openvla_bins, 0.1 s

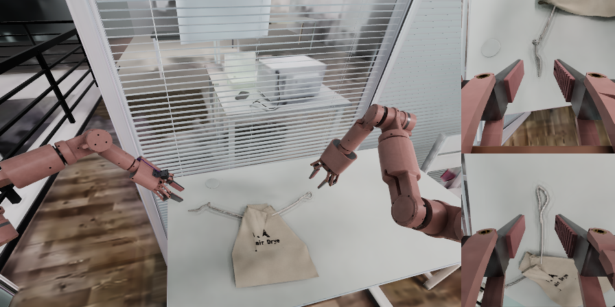R 324 103 826, -15 62 77, 51 72 -48, 39. L -186 146 795, 60 55 58, 7 69 -72, 39. Base. Camera 716, 0 -79 -61

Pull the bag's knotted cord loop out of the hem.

done
